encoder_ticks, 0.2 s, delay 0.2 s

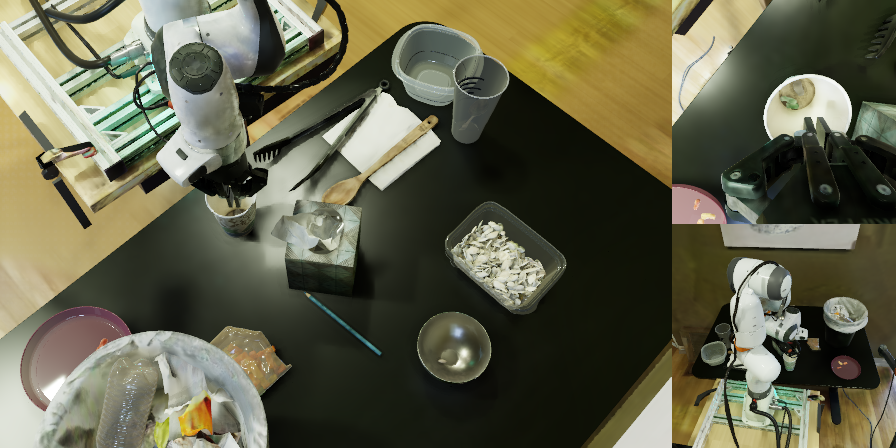R joints -39 -1 18 -170 3 169 18, 299 -116 118, 1 1 -100, 68 74 1, 10. Camera 863 -366 1168, -35 30 -89, 64 77 0
1601,2042,2256,115,2087,3973,2250,10

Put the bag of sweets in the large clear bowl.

1567,2007,2296,226,1980,3822,2239,0
